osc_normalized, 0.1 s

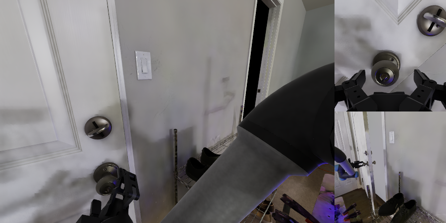R 445 531 213, 99 -16 0, -11 -70 71, 84. Camera 154 553 466, 79 -55 -26, -58 -81 -4

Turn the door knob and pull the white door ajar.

[-0.029, 0.006, 0.020, 0.000, 0.000, 0.000, -0.99]
